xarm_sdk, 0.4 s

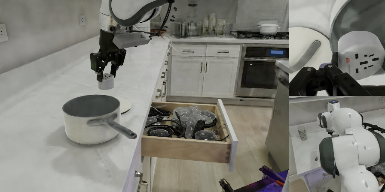R 508 406 205, 20 10 -97, -44 90 0, 57. Camera -272 630 449, 84 -40 -37, -43 -90 0
arm.set_servo_cartesian([507.8, 405.7, 204.6, 179.7, 13.1, -154.2])
arm.set_gripper_position(559)

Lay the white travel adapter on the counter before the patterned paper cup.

arm.set_servo_cartesian([444.1, 527.1, 202.6, 180.5, 11.3, -145.6])
arm.set_gripper_position(167)
